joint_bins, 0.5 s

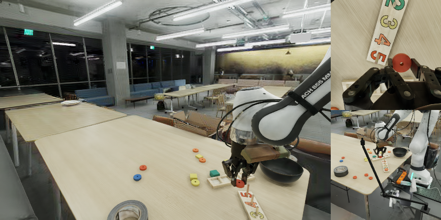R joints -1 -15 4 -159 0 145 36, 382 22 91, -1 -1 -100, 54 84 -1, 37. Camera 217 571 498, 68 -69 -25, -72 -70 -1

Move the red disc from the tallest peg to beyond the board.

128 158 134 133 123 153 138 75
